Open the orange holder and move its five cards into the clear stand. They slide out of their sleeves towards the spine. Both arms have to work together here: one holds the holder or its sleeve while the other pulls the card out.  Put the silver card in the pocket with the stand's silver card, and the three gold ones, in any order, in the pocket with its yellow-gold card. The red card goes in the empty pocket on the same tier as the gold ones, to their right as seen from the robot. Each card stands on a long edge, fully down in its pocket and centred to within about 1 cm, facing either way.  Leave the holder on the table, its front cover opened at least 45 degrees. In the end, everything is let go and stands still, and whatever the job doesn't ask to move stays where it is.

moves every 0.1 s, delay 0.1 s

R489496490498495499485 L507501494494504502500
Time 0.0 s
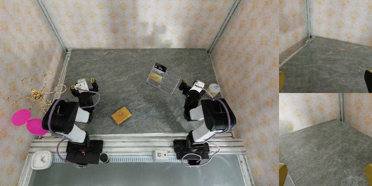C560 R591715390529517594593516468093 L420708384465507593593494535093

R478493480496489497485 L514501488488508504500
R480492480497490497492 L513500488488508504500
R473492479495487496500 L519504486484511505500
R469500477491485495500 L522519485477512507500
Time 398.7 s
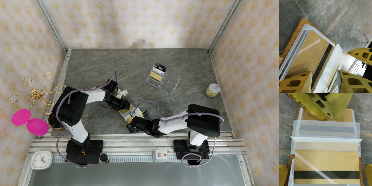C560 R499739336456571556577497564092 L491736348572568486567427486027

L497507496498500503500
R501502499 L497507496498500503500
R501502499 L497507496498500503500
R502503499 L497507496498500503500
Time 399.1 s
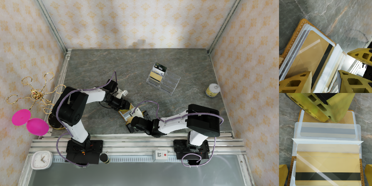C560 R498739336455570556577498564092 L491736348572568486567427486027

R503503499 L497507496498500503500
R502503499 L497507496498500503500
R501502499 L497507496498500503500
L497507496498500503500
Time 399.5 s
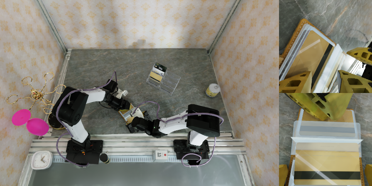C560 R499739336455570556577499564092 L491736348572568486567427486027

L497507496499500503500
L497507496498500503500
R501501500500500500482 L496507497498500503500
R501501500499500500482 L497507496498500503500
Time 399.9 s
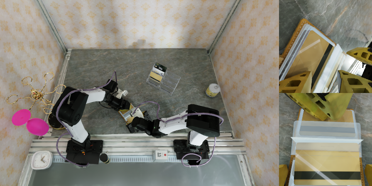C560 R499739336455569556577499564088 L491736348572568486567427486027

R500500499499500500489 L497507496499500503500
R500500499499500500491 L497507496499500503500
R500500499499500500491 L496507497498500503500
R500500499499500500491 L496507496498500503500
L497507496499500503500
L497507496499500503500
R500500499500500500490 L497507496498500503500
R500500499501500501490 L497507496498500503500
R500499500503500502490 L498500499501500501500
R501498500505500503490 L500494501503500500500
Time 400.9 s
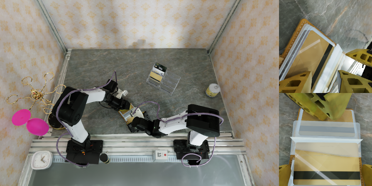C560 R499739336455569556577499563084 L491736348572568486567427486027

R501497501505501503490 L500493501503500499500
R501496502508501504490 L501491501
R501495502510501505490 L502489501502501499500
R501496502509501504490 L502491498499502500500
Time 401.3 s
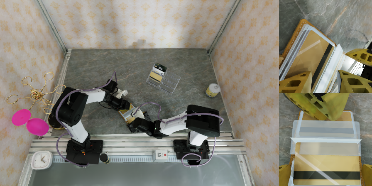C560 R499739336452566558578500563084 L491736348572568487567427486027

R500496502507500502490 L502492495496503500500
R500497502505500501490 L502493496496503500500
R500497501504500501490 L503493494497503500500
R500497501504500500490 L505493493498502499500
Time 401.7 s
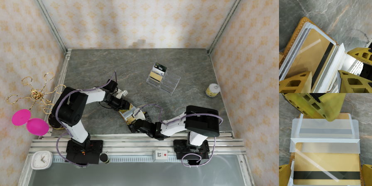C560 R499739336451563561578500563084 L491736348571569486568428486027

R500497501504500500490 L507494491498502499500
R500497502503500500490 L509494489498502499500
R499497502 L509494489498502499500
R499497502 L507494490498502499500
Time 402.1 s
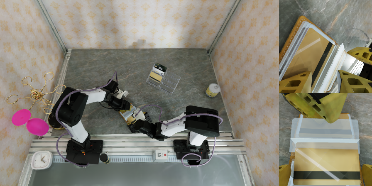C560 R499739336451562561578499563084 L492736347571569486568428486027

R499497501 L505494491497502498500
R499498501 L504494492497501498500
R499498501 L503494492497501498500
R499498501 L503494492497501498500
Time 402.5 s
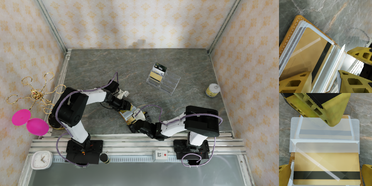C560 R499739336451561562577498563084 L492736347570569485568428485027

R499498501 L503494493498501498500
L502495494498501498500
L502495495
L502495497
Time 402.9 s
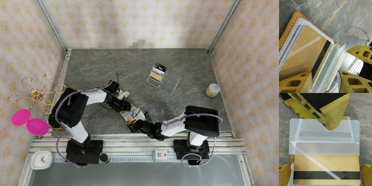C560 R499738336451561562577498563084 L493736346570569485568428486027

L502495498
L501495499
L501496500
L502496502
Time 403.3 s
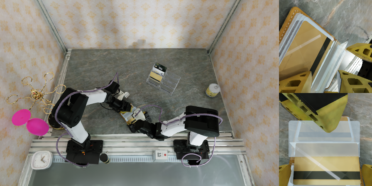C560 R499738337451561562578498563084 L493736344570569483568428487027

L502496503
L502497504
L502497504
L501498504
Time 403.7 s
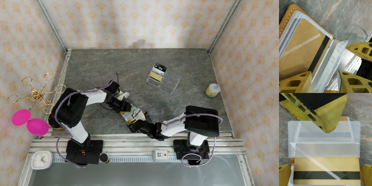C560 R499738337451561563578498563084 L493736344571568482567427487027

L501498504
L501498504
L501498504
L500501504
L499504503
L498507502500500501500
L497511501
R500500499496501498490 L496513500500500503500
R501500498493501496490 L495515499499500504500
R502500496491501494490 L495515499499500504500
R503500494489500494490 L494515499499500504500
R506502493490501494490 L495515499500500504500
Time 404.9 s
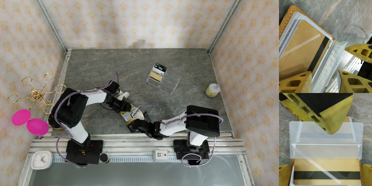C560 R498738336453565560577497563084 L493735344571568482567427487027

R508503492491501495490 L495515499499500504500
R510504490492501495490 L495514499499500504500
R511503489492500495490 L495514500500500503500
R509502491493500497490 L495513499500500503500
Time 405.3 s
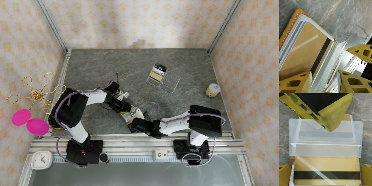C560 R500738335457571556578497563084 L493736344571568482567427488027

R508501491494500498490 L496511500
R508501491495501498490 L496511500500500503500
R508501491496501498490 L496510500500500503500
R507501492496501498490 L496510500500500503500
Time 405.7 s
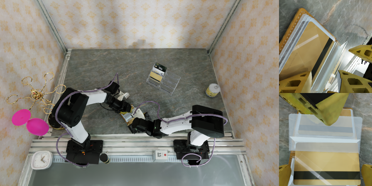C560 R501738334458573554578498563084 L493736344571568482567427488027

R507501494497501498490 L495510500500500503500
R506500495 L495510500500500504500
R505500495 L495510499500500504500
R505500496 L496510499500500504500
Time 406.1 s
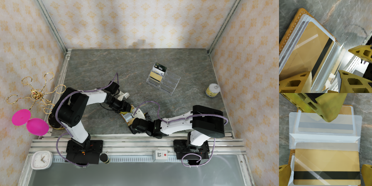C560 R502739333458574553578498563084 L493736344571567481566426488027

R505499496 L496509499500500503500
R504499497 L496509499500500503500
R503499498 L495510499500500504500
L495510499500500504500
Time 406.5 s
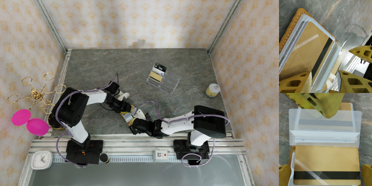C560 R503738332459575552578498563084 L493736344572567481566426488027

L495510499500500504500
L495509499500500504500
L495509499500500504500
L495509499500500504500
R501500498498500499490 L495509499500500504500
R503499496496501497490 L495509499500500504500
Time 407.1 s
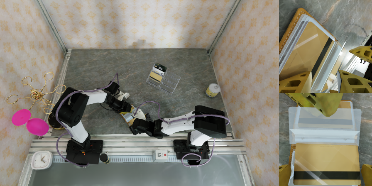C560 R503738332460575552578498563084 L493736344572567481566426488027

R506498492495501496490 L496508499500500504500
R509497490494501496490 L496507499501500503500
R515493486495501496490 L500500499501500502500
R521491484495502496490 L504493498501500501500
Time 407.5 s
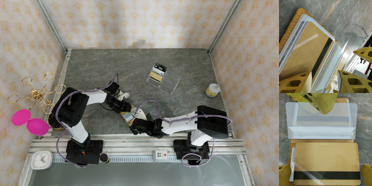C560 R505737330463578551579498561084 L493736344572567481566426488027

R529486483495505497490 L507491495
R535483484496507497490 L510489493502499502500
R533488488497507496490 L510489492
R535491489498509495490 L512488487502499503500
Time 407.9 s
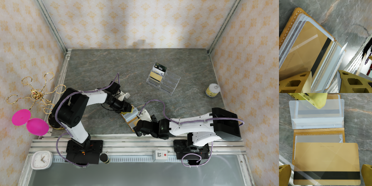C560 R511729326464579549582502558084 L494736343570569482567427486027

R537493490498510494490 L512486485501498503500
R536491490498510494490 L514483482501498506500
R533489492499510495490 L515480484502498507500
R530491493499510495490 L515480486503497508500
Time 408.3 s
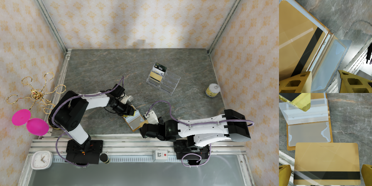C560 R520725322469581550586502551084 L498737337565574482572432483027

R529494494499510495490 L516480487503496509500
R526496495499509495490 L518481488503496510500
R522497497500509495490 L518481489503496509500
R516499498500506496490 L514481494503495506500
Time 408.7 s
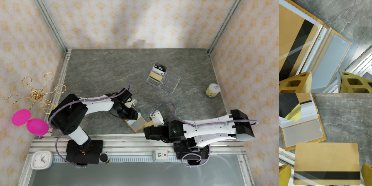C560 R527721319474582550590502543084 L502737332555582483580443480027

R511501500501504496490 L512483496502495504500
R508502501501502497490 L511483496501495503500
R505501502501501497490 L513483496501496502500
R504501501501500497490 L512483497500497500500
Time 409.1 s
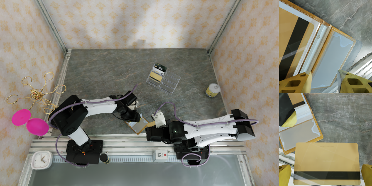C560 R529721319477583551592501539084 L503738329548587487584451479027

R503501501501500497490 L512485497500497500500
R502501501 L512487496500497500500
L513488495500497500500
L512489495499498500500
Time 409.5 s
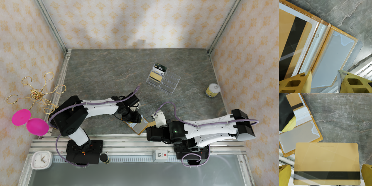C560 R530721319478583552592500539084 L504738328545589488586454479027

R500502500 L511489497
R500502500 L510487499498498498500
L510486499499498498500
L510485500499498497500
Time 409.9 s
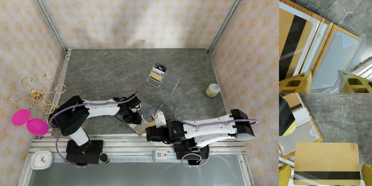C560 R530721319480583552592499539084 L505739327543590489587456479027

L510485500499498497500
L510484500499498497500
L509486500499499497500
L507489500499499497500
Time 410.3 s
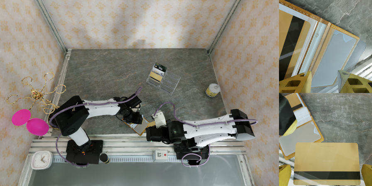C560 R530721319480583552592498539084 L506738327543590489588456481027

L503493499
L502494498
L502495498
L502495498
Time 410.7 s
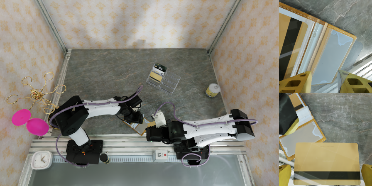C560 R530721319480583552592498539084 L507737327544589489588455482027

L502495499
L501496499
L501497500
hold
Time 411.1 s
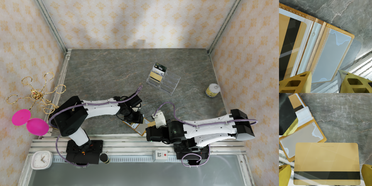C560 R530721319480583552592498539084 L507736327545589488587454482027

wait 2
R504500502 L500495502
R508500503 L500490503
R511500505 L500487504
R515501506 L500487504
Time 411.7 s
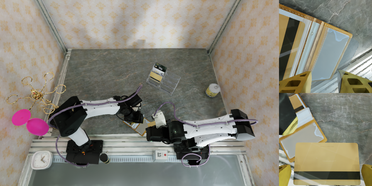C560 R530721319479583552592499539084 L508734327545588488587453482027

R519504506 L499491503
R522508506500500497490 L498495501
R523509505500499496500 L500497499
R523509505499499496500 L502497498
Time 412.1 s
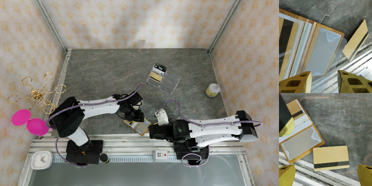C560 R532719321476582553592502539073 L509731327546588488586453482027

R522509505499499496500 L507500495
R500500500500500500500 L500500500500500500500
R500500500 L500500500
L499500503
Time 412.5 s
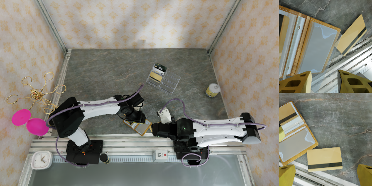C560 R535719323477581553592501539073 L510730325546588486586452480027

L499500502
L498501503
L498501504
L498501504
L498501504
